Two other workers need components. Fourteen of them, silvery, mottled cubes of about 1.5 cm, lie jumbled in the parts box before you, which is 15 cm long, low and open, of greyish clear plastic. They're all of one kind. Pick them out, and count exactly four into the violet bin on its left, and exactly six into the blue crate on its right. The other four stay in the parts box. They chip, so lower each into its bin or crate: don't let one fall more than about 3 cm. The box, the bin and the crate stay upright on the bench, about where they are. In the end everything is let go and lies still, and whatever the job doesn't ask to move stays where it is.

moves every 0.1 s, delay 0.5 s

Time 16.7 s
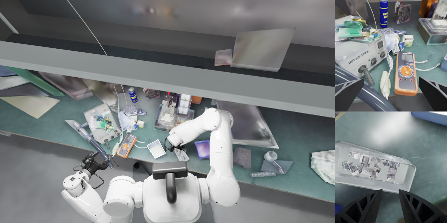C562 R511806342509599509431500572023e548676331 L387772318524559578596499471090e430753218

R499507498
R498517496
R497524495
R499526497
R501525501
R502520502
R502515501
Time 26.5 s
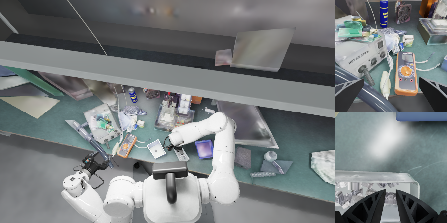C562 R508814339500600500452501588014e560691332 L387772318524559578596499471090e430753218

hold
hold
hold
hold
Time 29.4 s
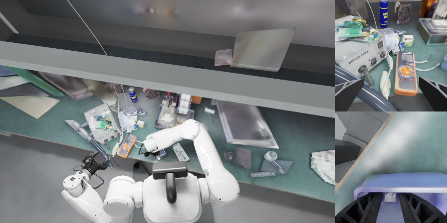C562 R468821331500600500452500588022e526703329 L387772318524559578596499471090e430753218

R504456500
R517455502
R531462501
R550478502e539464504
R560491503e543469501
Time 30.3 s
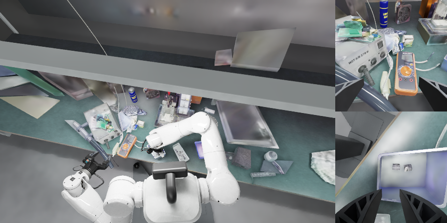C562 R480800331499600500451500587025e540686332 L387772318524559578596499471090e430753218

R537510500
R524506500
R509502500
R503501500
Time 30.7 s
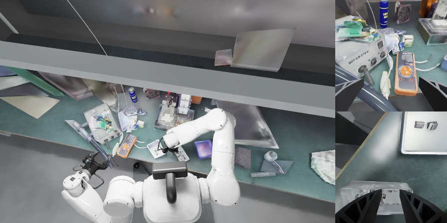C562 R506803332500600500451500587025e556679331 L387772318524559578596499471090e430753218

hold
hold
R498503498
R496507497
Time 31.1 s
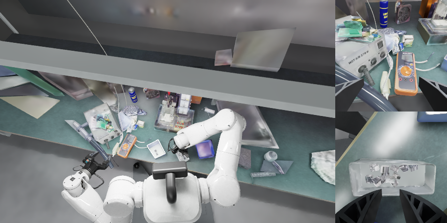C562 R517806332500600500452501588025e564679329 L387772318524559578596499471090e430753218

R494515497
R493521497
R495520497
R497515499
R499511501
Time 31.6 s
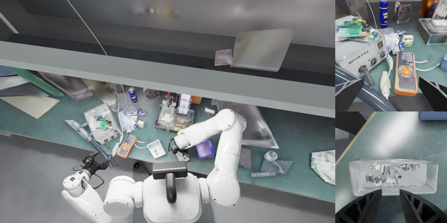C562 R516807331500600500452500588025e563681330 L387772318524559578596499471090e430753218

R500509501
R500506500501500500481
R500502500501500500481
R500500500500500500489
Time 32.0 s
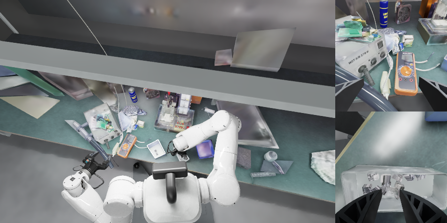C562 R515814330500600499452501588025e561686331 L387772318524559578596499471090e430753218

R500500499499500500492
R500500500500500500492
R500500501500500500492
hold
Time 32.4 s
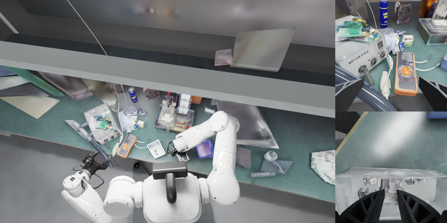C562 R514817330500600500452500588015e560688332 L387772318524559578596499471090e430753218

hold
R500495501
R500490501
R502481501
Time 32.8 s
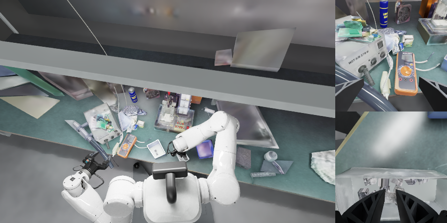C562 R514817330500600500452500588015e560688332 L387772318524559578596499471090e430753218

R503474501
R504476503
R505482503
R504491501
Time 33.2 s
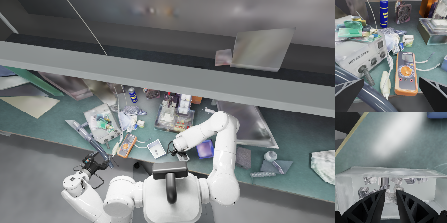C562 R515815331500600500452500587015e561686331 L387772318524559578596499471090e430753218

R502497500
hold
hold
hold
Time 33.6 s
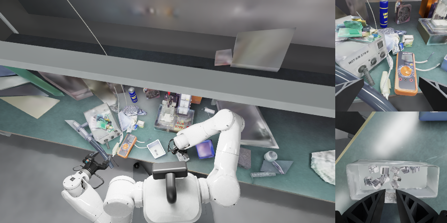C562 R516806332500600500452500588015e563680330 L387772318524559578596499471090e430753218

R493498500
R487496501500501500490
R469491504501504500490
R456488506500505500490
R441487508500506501490
R435489510501509501490
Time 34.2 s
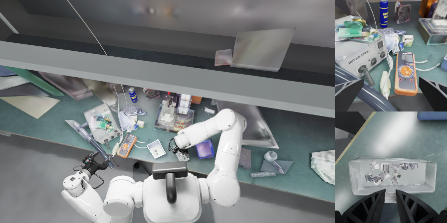C562 R516805332500600500452501588015e563679329 L387772318524559578596499471090e430753218

R432496509500509501490
R432501509500508501490
R445517508500505501490
R456531505e453525492
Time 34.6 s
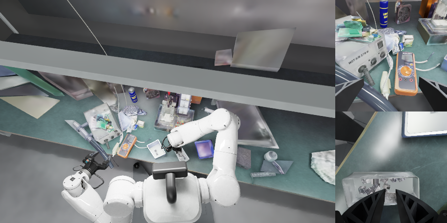C562 R501801334501600500459501591015e554681331 L387772318524559578596499471090e430753218

R477541502e464526492
R490542502
R499532501
R499520500
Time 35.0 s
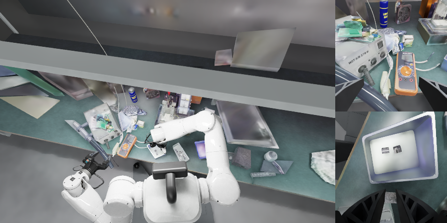C562 R476802339500600500469500595015e537689332 L387772318524559578596499471090e430753218

R499509501501501500514
R500504500501501500508
R499501500500500500505
hold
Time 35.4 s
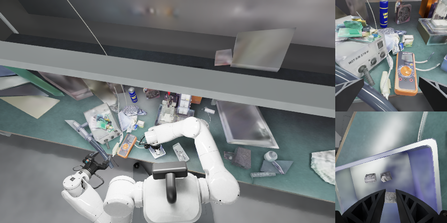C562 R470818340500600499469501595014e527698330 L387772318524559578596499471090e430753218

hold
hold
hold
R500494500
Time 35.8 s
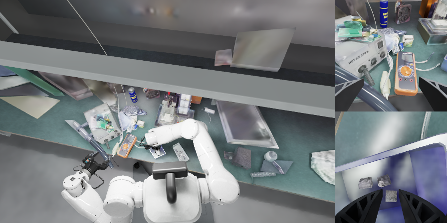C562 R470820340500600500470500595023e525701329 L387772318524559578596499471090e430753218

R500488500
R501472500
R503459499
R514457499500502500500
R526462497500503499500
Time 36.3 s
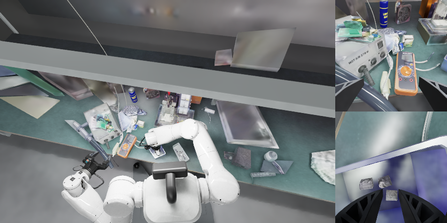C562 R470819340500600500470500595022e526699330 L387772318524559578596499471090e430753218

R544477495501505497500e528467502
R554489493501507496500e529472501
R563503492501508494500
R563509492501509494500
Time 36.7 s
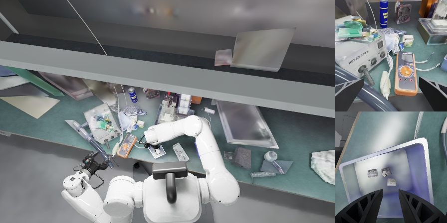C562 R473806340501600500471500596022e531690331 L387772318524559578596499471090e430753218

R556512491500508495500e522493500
R548513492499506496500e513491498
R534509496500503497500
R522507497
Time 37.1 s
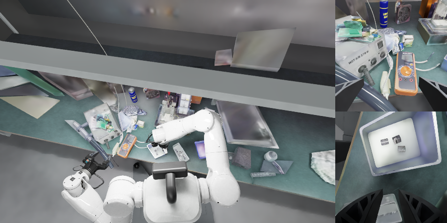C562 R492800337506600502480499598022e542680331 L387772318524559578596499471090e430753218

R509503498
R504501499e495496499
Re494495499
hold
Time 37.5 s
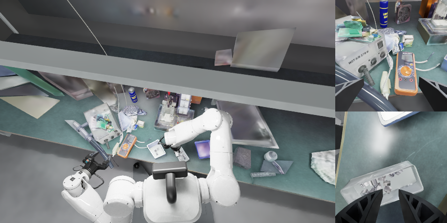C562 R511805334512599502488500599022e550678331 L387772318524559578596499471090e430753218

hold
hold
hold
hold
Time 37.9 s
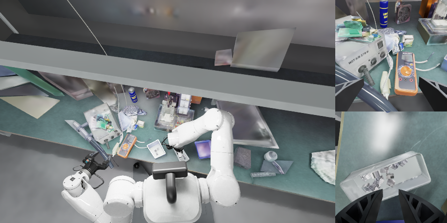C562 R514806334512599501489500599022e551678331 L387772318524559578596499471090e430753218

hold
R498503499
R497507499
R495517499
R494524500e482516503
R498526500e483517502
R503524502
R503519501
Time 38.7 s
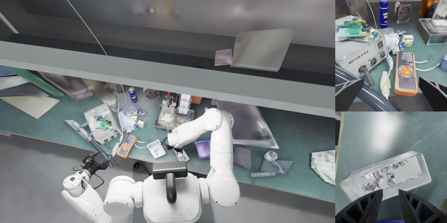C562 R513807333512599501489500599022e549679331 L387772318524559578596499471090e430753218

R502515501
R501511501
R502509501
R501505501500500500483
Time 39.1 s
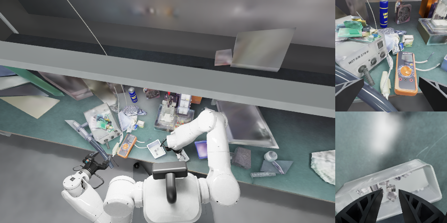C562 R512817333512599501489500599022e545685332 L387772318524559578596499471090e430753218

R500502502500501500483
R499501501500500500492
R500501501501500500493
R500501501501500500493
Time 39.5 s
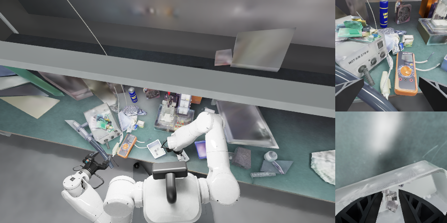C562 R513821333512599501489500599022e544689333 L387772318524559578596499471090e430753218

R500501501500500500493
R499497500
R499493500
R498485500
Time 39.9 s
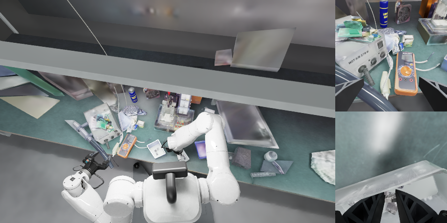C562 R513822333512599501489500599014e544689333 L387772318524559578596499471090e430753218

R497480500
R498472500
R501466500
R503473501
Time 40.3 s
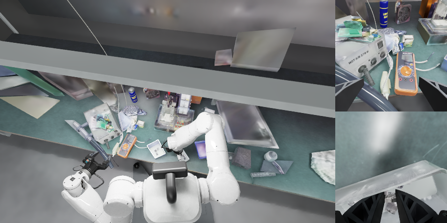C562 R513821333512599501489500599014e544688333 L387772318524559578596499471090e430753218

R504483501
R503492499e497489497
R501497500e495494498
hold
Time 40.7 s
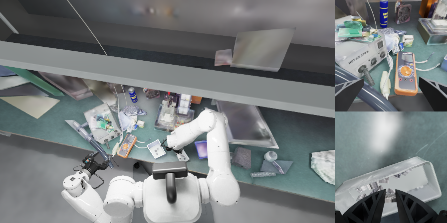C562 R513810333512599501489500599014e545681332 L387772318524559578596499471090e430753218

hold
hold
R495498499
R489495499500501500490
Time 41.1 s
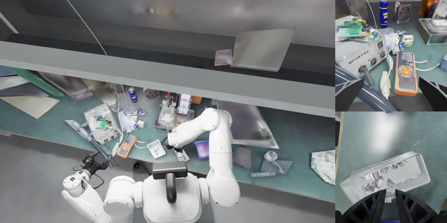C562 R513806334512599501489500599014e547675330 L387772318524559578596499471090e430753218

R472490500500504502490
R460486501500505504490
R446486501500507506490
R439488500500510507490e473501497
R439497500501509507490e467507496
